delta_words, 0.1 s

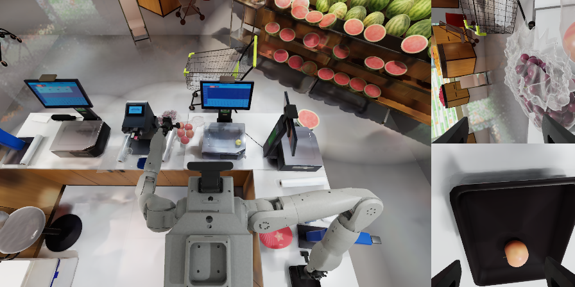R 523 1334 -153, 9 98 -19, 100 -9 0, 68. L -387 1253 916, 9 46 88, -2 89 -46, 59. Camera 1471, -1 88 48, 100 1 0

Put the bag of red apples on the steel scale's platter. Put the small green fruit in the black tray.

R left 10 up 2 away 40 tipaway 2 ccw 2 tipright 1 open 1 L right 0 tipaway 0 open 1
